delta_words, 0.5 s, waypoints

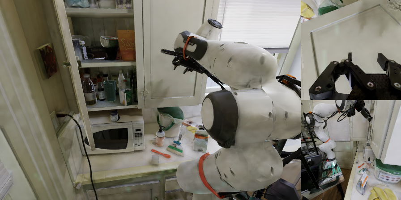R 180 206 902, -24 71 66, -93 -36 5, 61. Camera 824, 0 41 91, 100 0 0

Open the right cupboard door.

R right 172 up 124 away 8 tipaway 22 cw 3 tipleft 14 close 1
